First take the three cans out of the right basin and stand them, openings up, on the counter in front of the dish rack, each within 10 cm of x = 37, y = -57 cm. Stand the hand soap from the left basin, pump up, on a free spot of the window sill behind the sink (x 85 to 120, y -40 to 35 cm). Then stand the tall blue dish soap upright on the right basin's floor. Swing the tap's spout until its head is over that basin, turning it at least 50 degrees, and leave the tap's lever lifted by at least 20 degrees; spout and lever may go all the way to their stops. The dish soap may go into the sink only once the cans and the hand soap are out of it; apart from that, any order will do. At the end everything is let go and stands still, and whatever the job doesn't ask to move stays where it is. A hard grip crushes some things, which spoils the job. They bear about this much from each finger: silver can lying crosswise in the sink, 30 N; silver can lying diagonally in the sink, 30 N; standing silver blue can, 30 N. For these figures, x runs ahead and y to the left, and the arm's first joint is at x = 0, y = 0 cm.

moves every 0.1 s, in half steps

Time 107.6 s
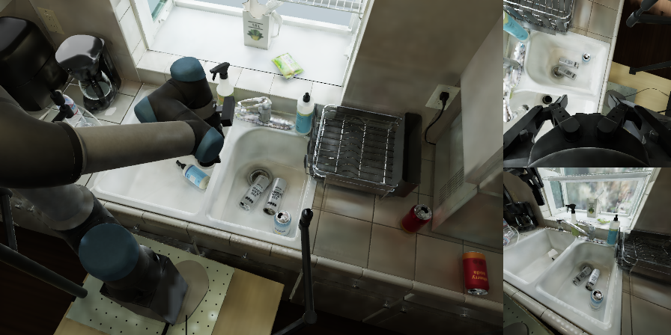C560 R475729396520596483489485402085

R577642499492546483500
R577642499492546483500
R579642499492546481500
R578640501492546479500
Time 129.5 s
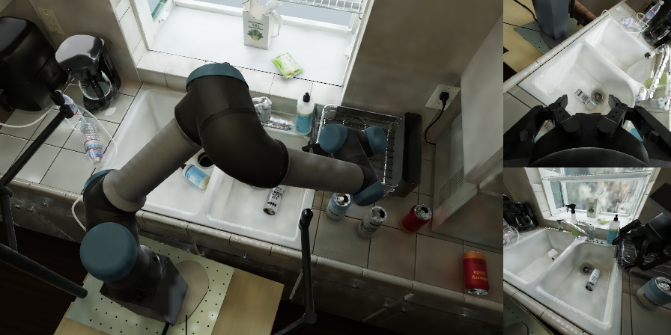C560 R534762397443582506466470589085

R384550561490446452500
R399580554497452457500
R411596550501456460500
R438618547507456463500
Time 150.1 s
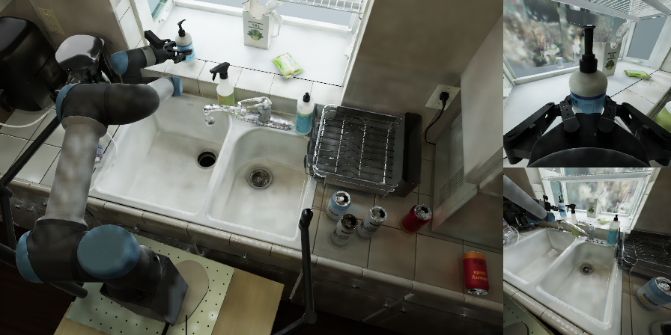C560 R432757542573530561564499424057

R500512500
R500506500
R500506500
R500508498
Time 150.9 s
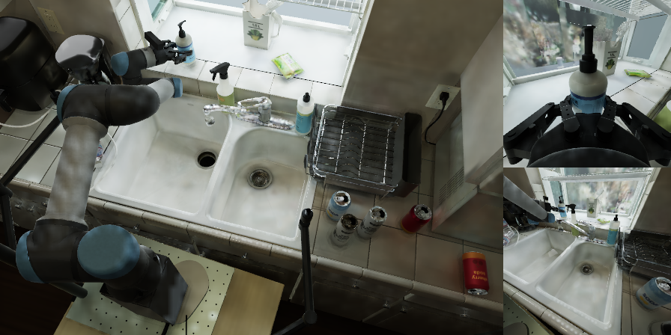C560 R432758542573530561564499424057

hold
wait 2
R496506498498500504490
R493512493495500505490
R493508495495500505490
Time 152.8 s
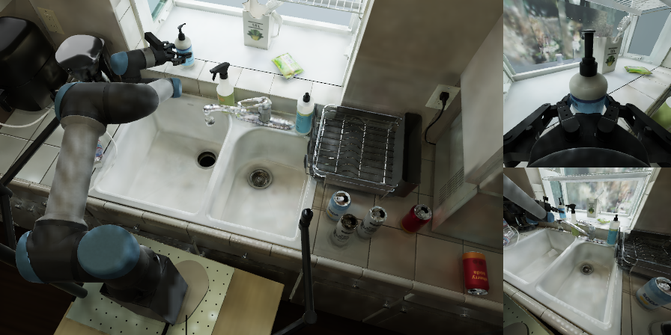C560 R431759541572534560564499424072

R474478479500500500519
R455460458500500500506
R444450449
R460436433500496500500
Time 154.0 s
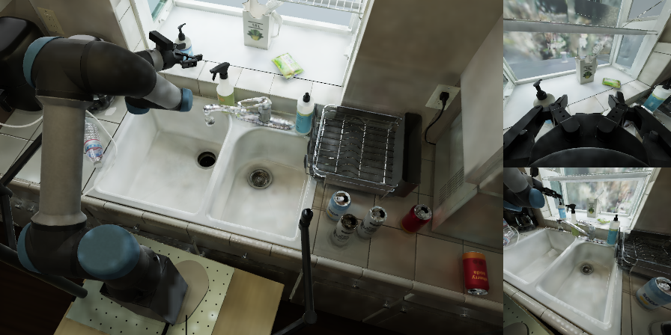C560 R449727503565538566572495431085

R623474416493494505500
R627490415493494507500
R627498415493492507500
R627512417491494509500
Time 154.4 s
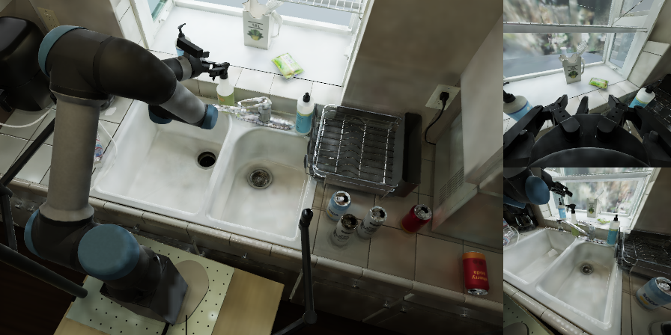C560 R472725488560544567575496435085

R627518419491494509500
R627528419489494509500
R627534417489492509500
R625540418489494509500
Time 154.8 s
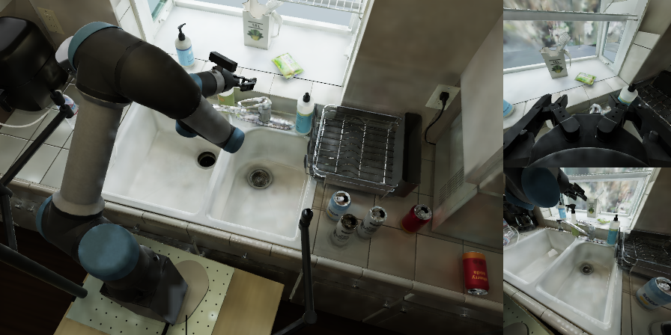C560 R496729474555551566578496438085

R624542420489494511500
R624546422489494511500
R624550424489494511500
R625558434489494509500
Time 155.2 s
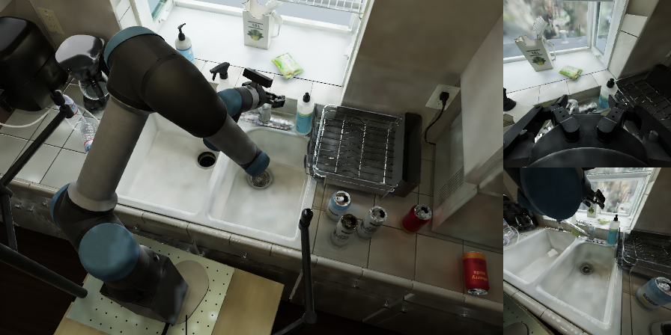C560 R519736460549558565581497441085

R626566443489494509500
R610572473491496507500
R593574497493498505500
R558564519496498503500
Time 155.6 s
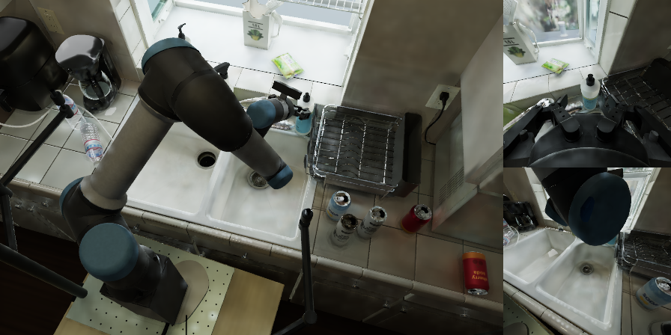C560 R538747456546563563582497443085

R538552521
R512532514
R503520504
R496512498
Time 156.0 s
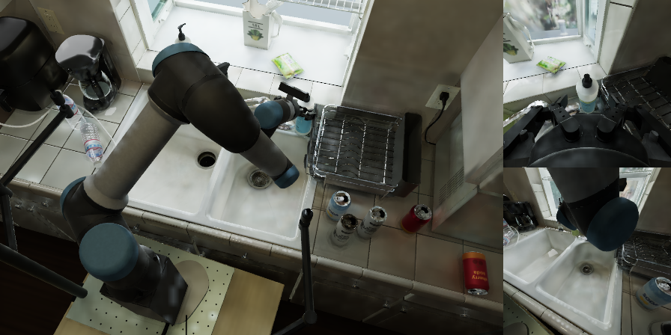C560 R542751459545563563583497444085

R498512498
R498510498
R498506498
hold
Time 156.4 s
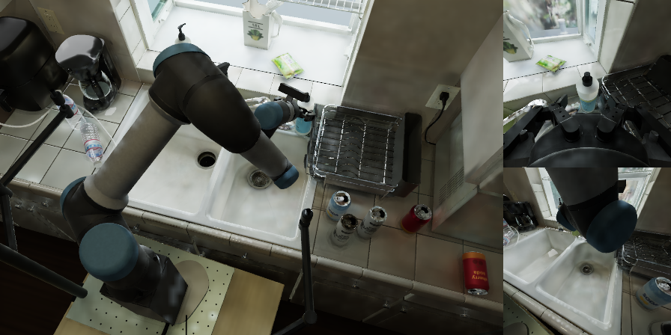C560 R541752459545564563583498444085

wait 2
R510514513
R519528526
R529542542
R529546544498500500500
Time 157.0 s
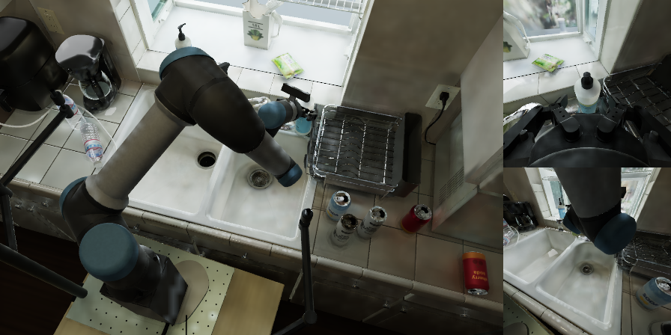C560 R545757464544564563583497444085

R529542544
R524536537
R515520524500500502460
R507510511500500502460
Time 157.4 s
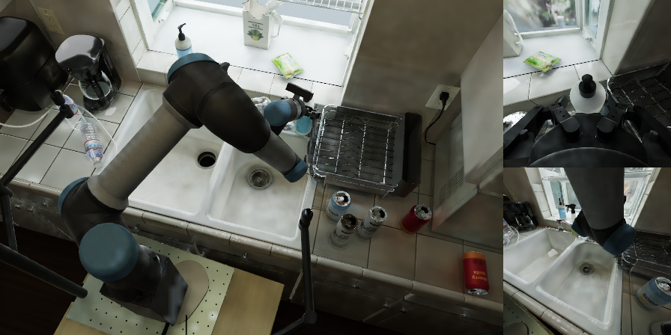C560 R549763469544565562583497444076

R502500502500500500460
R502498502500500498472
R502498502500500500485
R500498502500500500488
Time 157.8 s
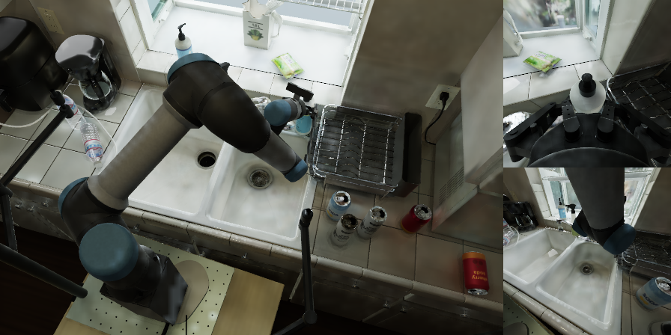C560 R549763469544565562583497444052

R494478503500500500488
R485456504500500500488
R481440506
R481438506
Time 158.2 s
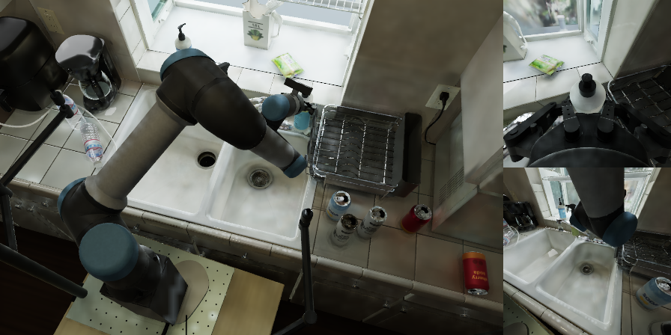C560 R546757470544566562583498444052

R489458505
R498476504
R502490502
R502490502
R502490502
R502490502
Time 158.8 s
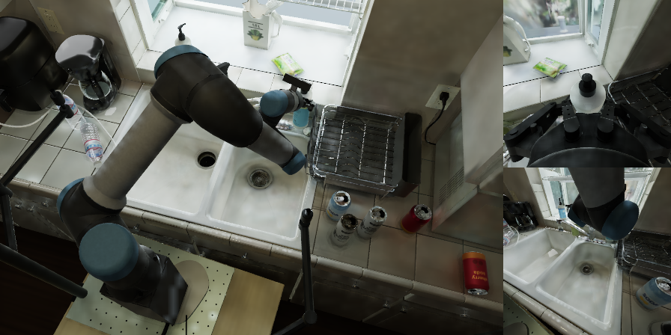C560 R545754470544566562583498444052

R502492502
R502494502
R500496500
R500496500
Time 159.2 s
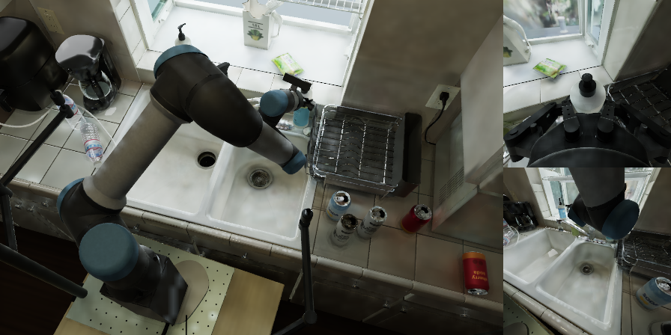C560 R545753470544565562583497444052

hold
hold
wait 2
R492482499
R484462500
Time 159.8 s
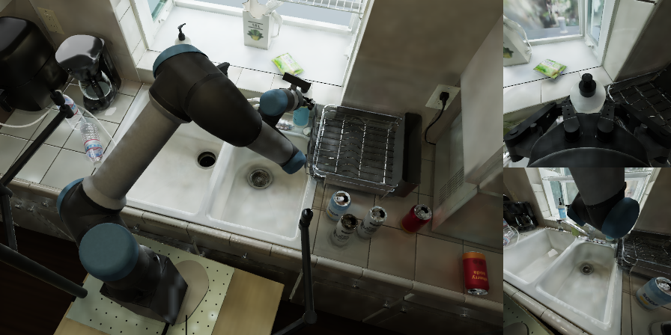C560 R545751470544565562583497444052

R460458479500496496490
R442470461499492494490
R422504426497486490490
R415528407497482490490
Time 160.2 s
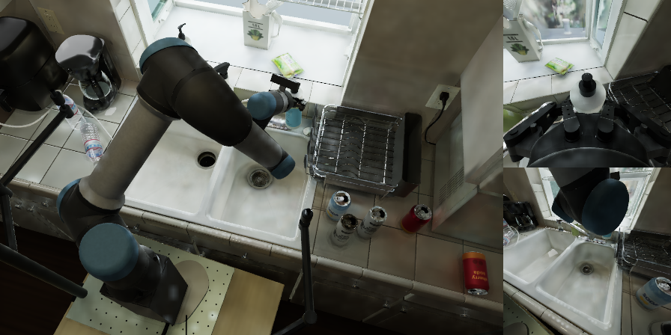C560 R534748462543563564586493449052

R413556389495480489490
R415564387495478491490
R423576388495476495490
R427584386494474499490
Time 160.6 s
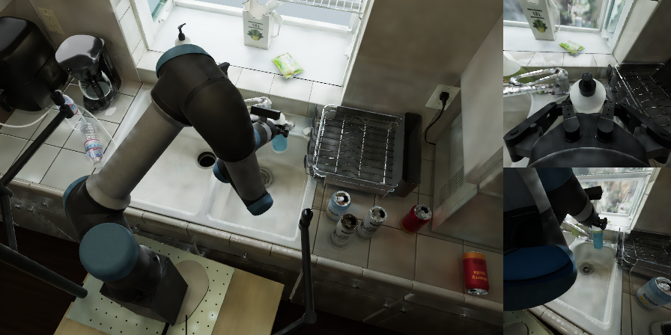C560 R519759441537563568592487462052

R441596386493470505490
R450602383495466509490
R465612387498462514490
R471618390500460516490
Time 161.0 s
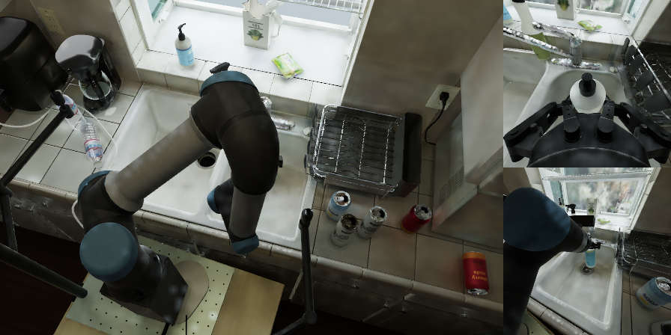C560 R511777421518566573598491483052

R483628405502462514490
R486632416504464515490
R490624446503478510490
R492610469503488506490
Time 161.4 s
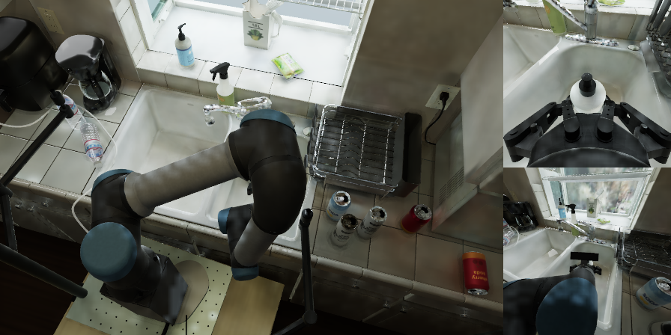C560 R509799408499565576600498503052

R493586491
R495568495
R494544499
R492534499
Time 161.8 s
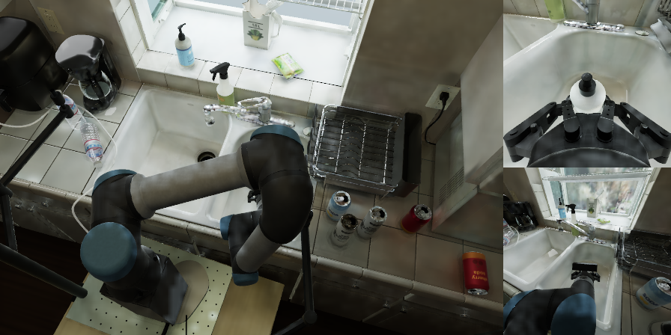C560 R509810407498565576600499504052

R492518499
R494510499
R494504499
R494504499
R494504499
R494504499
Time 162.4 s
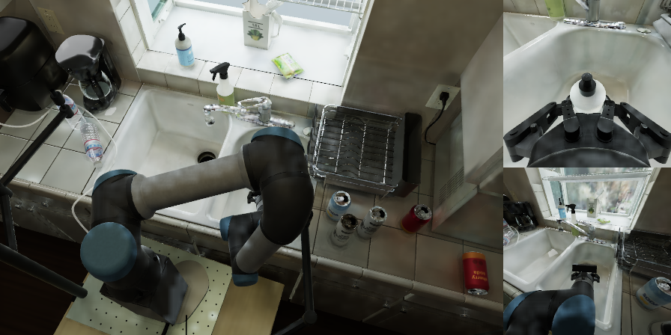C560 R509811407498565576600499504052

R496504500
R496502500
hold
hold
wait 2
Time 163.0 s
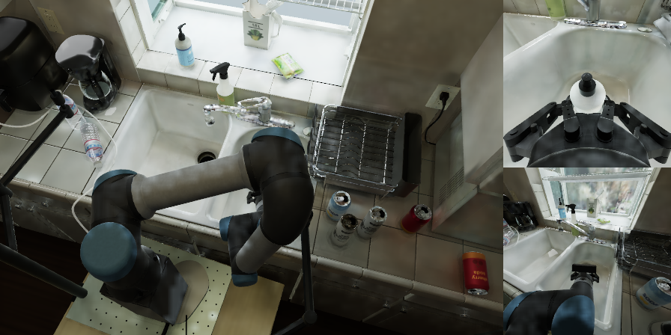C560 R509812407498565576600499504052

R500500500500500500534
R500500500500500500534
R500488484500500500534
R502476470498500500522
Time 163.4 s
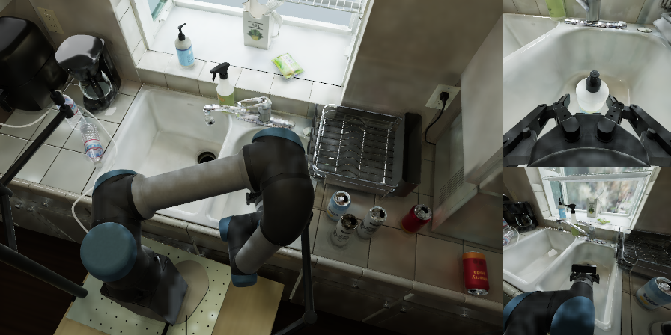C560 R508811405498565576600499504080

R503452446498500500510
R504440434
R497428441498504500500
R489424460494508501500
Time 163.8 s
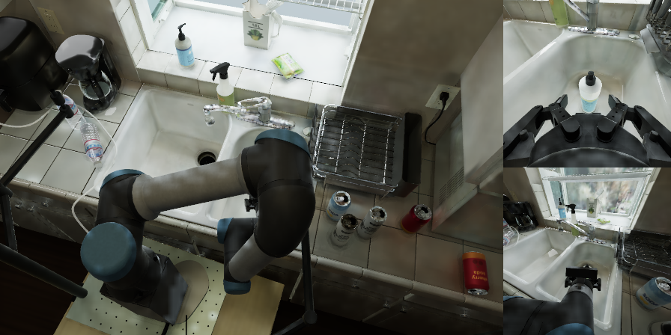C560 R508800395498566575600500502085

R471414507488518503460
R459406537481524504460
R445404574479530508460
R443402586479530508460
